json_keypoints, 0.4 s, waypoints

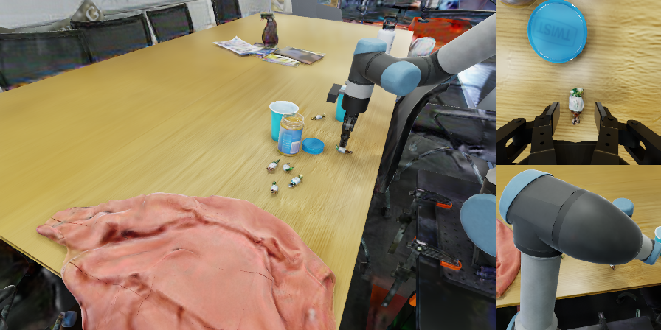R 473 -160 50, 0 0 -100, 22 -97 0, 42. Camera 253 687 536, 46 -66 -60, -80 -60 4
{"arm": {"points": [472.7, -160.4, 170.0, 466.0, -130.1, 50.0, 479.9, -190.4, 50.0]}}

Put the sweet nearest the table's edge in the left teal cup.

{"arm": {"points": [472.9, -159.0, 143.3, 466.3, -130.6, 23.3, 479.9, -187.1, 23.3]}}
